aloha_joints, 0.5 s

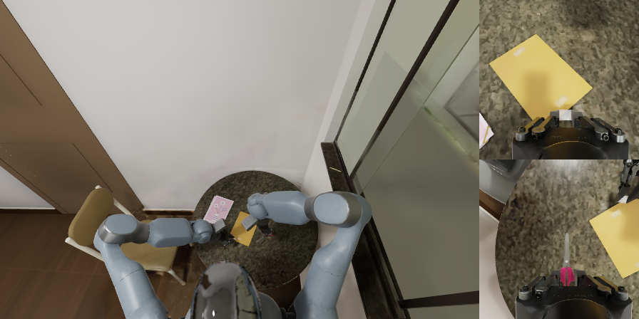R joints 79 71 -120 111 48 -18 -51, 396 -167 179, 2 -16 -99, 86 51 -7, 21. L joints -45 -58 106 -107 -93 20 -2, 438 -7 49, 19 -47 -86, -93 -37 0, 18. Camera -45 -32 1224, 68 -3 -74, -7 -100 -2
[-0.786, -1.016, 1.845, -1.870, -1.628, 0.352, -0.032, 0.18, 1.380, 1.231, -2.090, 1.940, 0.846, -0.316, -0.884, 0.20]

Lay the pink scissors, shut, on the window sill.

[-0.731, -1.105, 1.793, -1.719, -1.672, 0.344, -0.003, 0.00, 1.463, 1.171, -2.146, 1.872, 0.755, -0.177, -1.018, 0.00]
